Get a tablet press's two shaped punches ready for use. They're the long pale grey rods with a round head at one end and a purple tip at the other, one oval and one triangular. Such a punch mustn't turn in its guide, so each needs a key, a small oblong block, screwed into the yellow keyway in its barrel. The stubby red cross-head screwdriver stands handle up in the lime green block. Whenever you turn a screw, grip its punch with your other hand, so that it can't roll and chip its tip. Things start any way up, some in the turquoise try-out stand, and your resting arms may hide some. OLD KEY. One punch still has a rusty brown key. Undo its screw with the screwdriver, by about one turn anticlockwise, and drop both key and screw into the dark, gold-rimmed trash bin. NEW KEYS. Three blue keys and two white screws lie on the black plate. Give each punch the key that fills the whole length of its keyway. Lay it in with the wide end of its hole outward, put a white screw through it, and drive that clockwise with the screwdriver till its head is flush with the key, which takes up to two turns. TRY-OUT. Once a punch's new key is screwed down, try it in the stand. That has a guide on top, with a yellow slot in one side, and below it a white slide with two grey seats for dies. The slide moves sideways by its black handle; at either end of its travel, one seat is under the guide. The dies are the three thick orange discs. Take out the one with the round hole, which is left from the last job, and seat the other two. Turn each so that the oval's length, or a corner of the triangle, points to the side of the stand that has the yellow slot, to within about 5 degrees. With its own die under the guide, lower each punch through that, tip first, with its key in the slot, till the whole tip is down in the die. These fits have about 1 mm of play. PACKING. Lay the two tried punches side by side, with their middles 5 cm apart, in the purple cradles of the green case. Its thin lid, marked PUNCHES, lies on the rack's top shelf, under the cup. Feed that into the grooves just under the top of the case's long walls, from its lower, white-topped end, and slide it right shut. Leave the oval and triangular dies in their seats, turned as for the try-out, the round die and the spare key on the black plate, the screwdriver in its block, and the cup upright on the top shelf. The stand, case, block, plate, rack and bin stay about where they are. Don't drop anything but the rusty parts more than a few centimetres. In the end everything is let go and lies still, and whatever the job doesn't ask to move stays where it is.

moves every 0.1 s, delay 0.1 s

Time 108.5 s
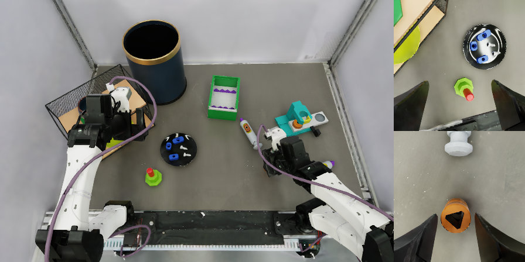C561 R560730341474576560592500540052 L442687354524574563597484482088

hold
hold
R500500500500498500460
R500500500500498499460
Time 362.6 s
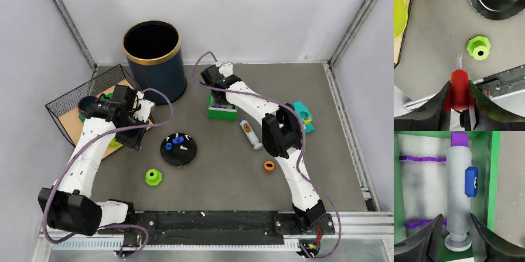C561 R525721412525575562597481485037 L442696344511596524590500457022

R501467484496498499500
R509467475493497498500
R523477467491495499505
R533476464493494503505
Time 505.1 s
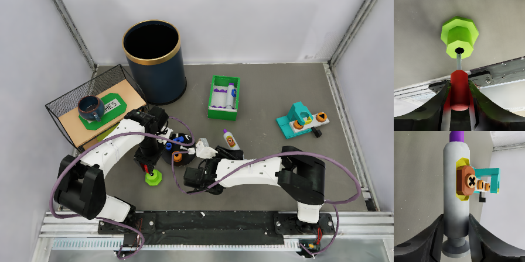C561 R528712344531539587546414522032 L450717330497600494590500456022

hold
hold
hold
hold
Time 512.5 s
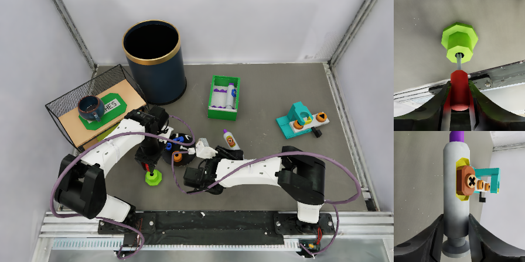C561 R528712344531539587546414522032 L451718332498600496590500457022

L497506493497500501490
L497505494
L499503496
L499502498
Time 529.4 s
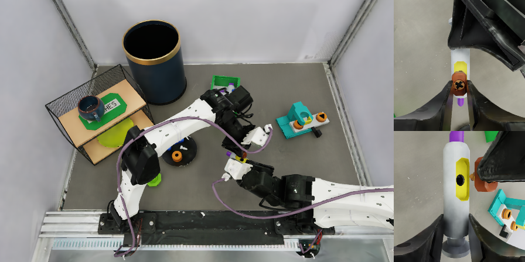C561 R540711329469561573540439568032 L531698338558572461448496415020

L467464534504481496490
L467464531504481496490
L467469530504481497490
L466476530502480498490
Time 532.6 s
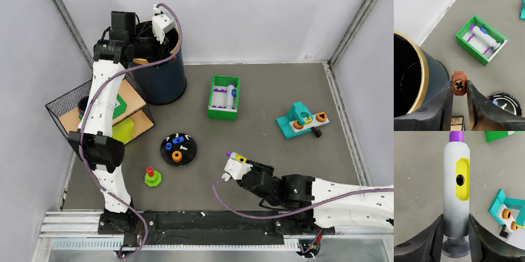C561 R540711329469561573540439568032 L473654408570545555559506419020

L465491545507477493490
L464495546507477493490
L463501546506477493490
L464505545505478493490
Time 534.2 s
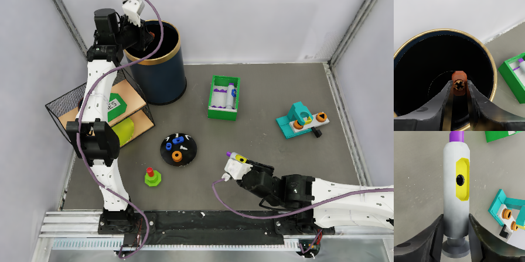C561 R540711329469561573540439568032 L454655433551527582584502446020

L486507511501491499490
L487506509501492499490
L488504508501492500490
L488503508501492500490
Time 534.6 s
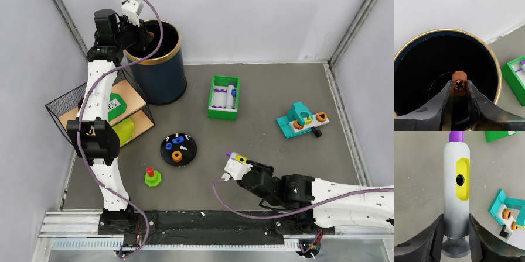C561 R540711329469561573540439568032 L454657434551526582585501447020

L488502507501492500490
L489502506501493500490
L491502504500495500490
L495499502501497500490
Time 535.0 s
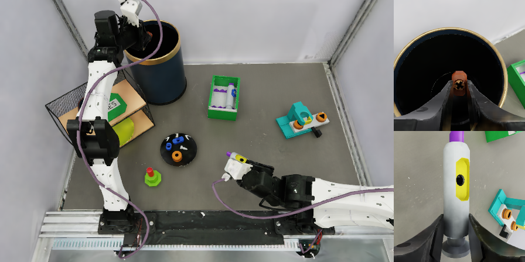C561 R540711329469561573540439568032 L451658436546527585588501452020

L498496501
L501497500
L502498499
L502498498
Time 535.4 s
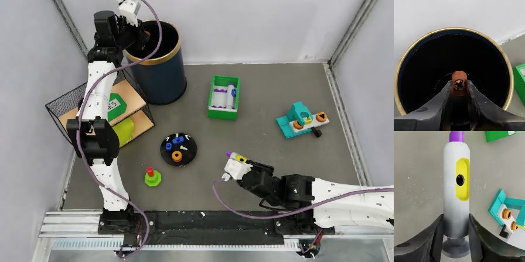C561 R540711329469561573540439568032 L450658436544526586589501454020

L502498498
L502498498
L502498498
L502498498
L502498498
L502499498
L502499498
L501499498500500500531
L501499498500500500531
L501499498500500500528
L500498498
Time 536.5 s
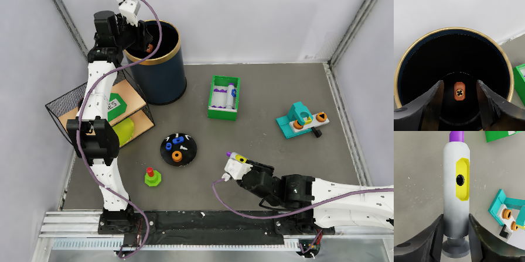C561 R540711329469561573540439568032 L450658436544526586589501454049

L500497499
L500497499
L500497499
L499497499
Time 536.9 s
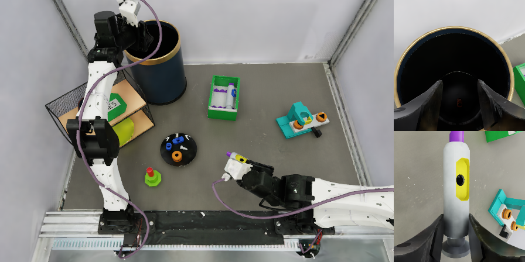C561 R540711329469561573540439568032 L450658436544526586589501454049

L499497499
L500497499
hold
hold
hold
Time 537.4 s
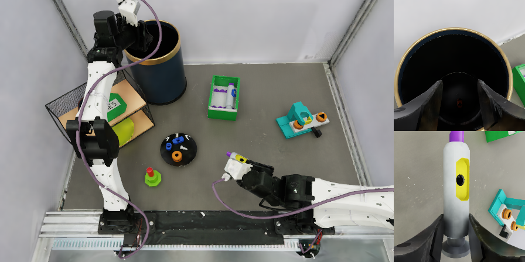C561 R540711329469561573540439568032 L450657436544525586589501454049

hold
L510501489498503503500
L520502478497507507500
L528503467496510510500
L534507459495512512500
L534514457495513513500
L529521457493512513500
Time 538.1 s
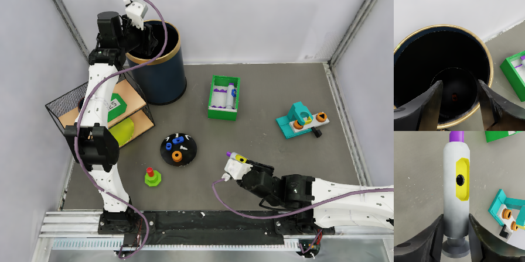C561 R540711329469561573540439568032 L459655425550530581584508446049

L523529459493512512494
L521533460492511512494
L519536460493511511495
L519535460493512511500
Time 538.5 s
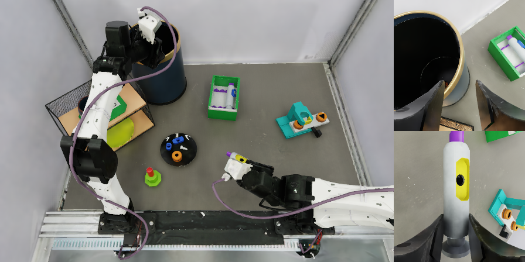C561 R540711329469561573540439568032 L465661413554540574577512437044

L517536460494512510500
L516535461494512509500
L515539462494512508500
L515540463494512507500
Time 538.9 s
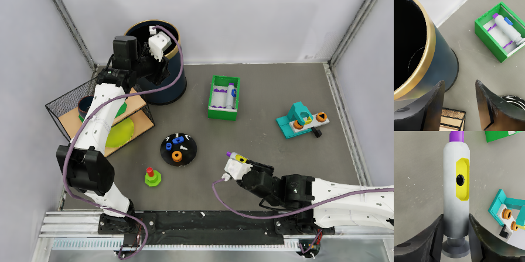C561 R540711329469561573540439568032 L469669401557547567570515430044

L515541464494513507500
L514542466495513506495
L514541467495513505495
L513542468495514504500
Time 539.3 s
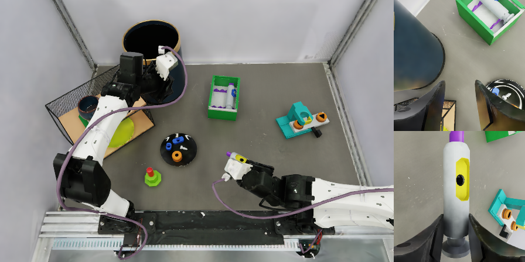C561 R540711329469561573540439568032 L471681389559555558563514423040

L513541471496514503500
L513541474497514502500
L513542475497514501500
L513543477497514500500
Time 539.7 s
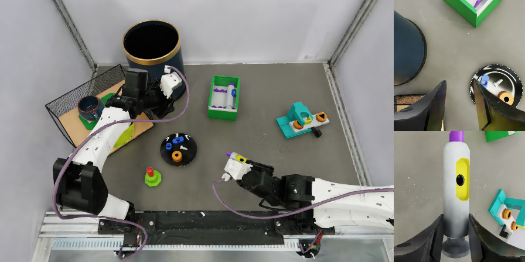C561 R540711329469561573540439568032 L472694380562561550555511417039

L513543479498514500500
L512544480498514499500
L512530486499512499500
L511530488499512498495
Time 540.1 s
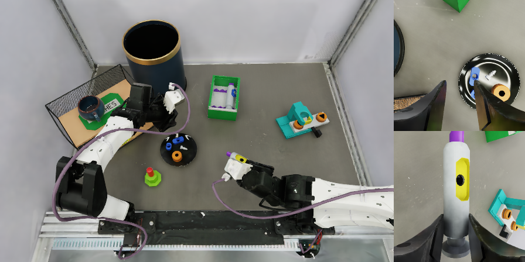C561 R540711329469561573540439568032 L472707374565564542548508413039

L511531490499512498495
L510539488497513498500
L508541487496512499500
L508537491496510499500
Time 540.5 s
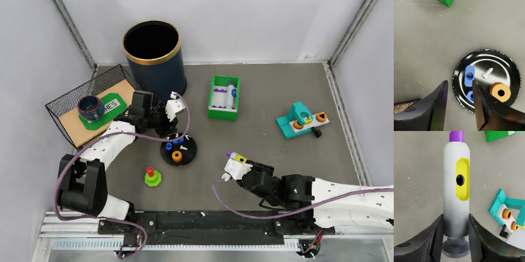C561 R540711329469561573540439568032 L474714371568564537541508409035

L506532493497508498500
L506527495497507498500
L505525495497506498500
L506523495497506498500
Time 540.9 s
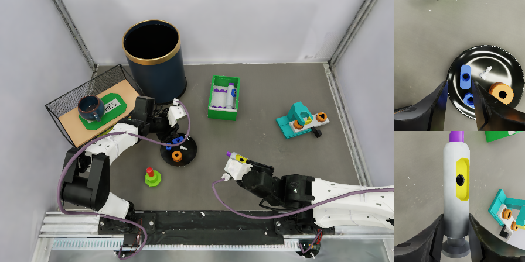C561 R540711329469561573540439568032 L474720370569564534538508408035

L505522494496505498500
L505522494496505498500
L504522493496505499500
L504522493496505499500
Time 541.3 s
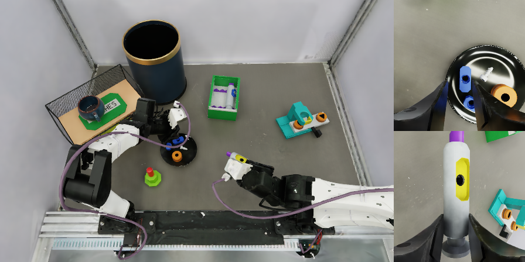C561 R540711329469561573540439568032 L475723371570563533537508407035

L504520493495505499500
L504517493495504499500
L504515493495504499500
L504513493496504498500
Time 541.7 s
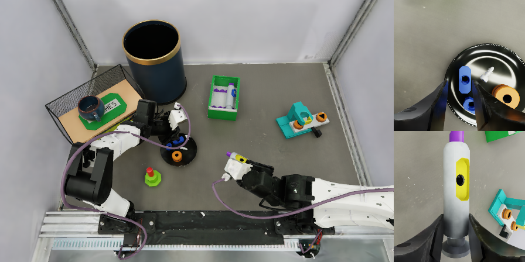C561 R540711329469561573540439568032 L475724370570563533536508407035

L504513493496504498500
L504513493496504499500
L503512493495503499500
L502508495497502499500
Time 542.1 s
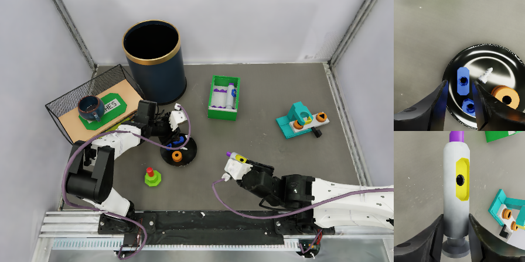C561 R540711329469561573540439568032 L475727370571564530534506406035

L501503496
L500501498
hold
hold
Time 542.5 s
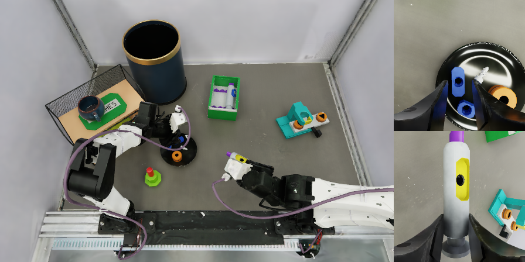C561 R540711329469561573540439568032 L476728368572563528533504406035

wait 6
L500504501
L499509502
L499513502
L498517500
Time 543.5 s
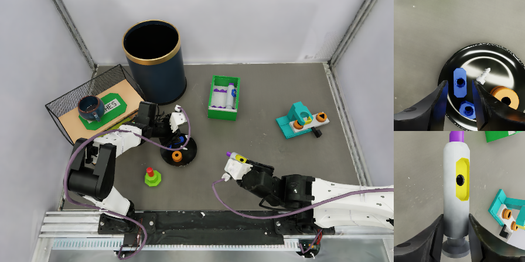C561 R540711329469561573540439568032 L476729369572563529533505406035

L499515499499499501500
L499513500
L499511501
L499512501
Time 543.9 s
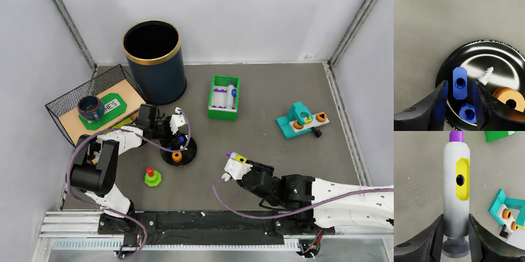C561 R540711329469561573540439568032 L475732369572563529533505406035

L499511500
L499509500
L499506500
L499504499
